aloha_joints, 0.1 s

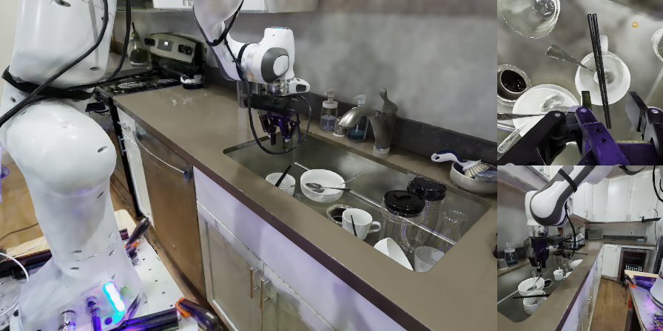R joints 9 22 5 -115 -5 140 2, 603 146 63, 5 0 -100, -27 96 -1, 40. Camera -17 -506 467, 53 70 -48, 79 -61 -1
[0.154, 0.381, 0.088, -2.001, -0.080, 2.441, 0.041, 0.46]

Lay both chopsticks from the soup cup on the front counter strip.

[0.158, 0.638, 0.108, -1.780, -0.115, 2.432, -0.092, 0.46]
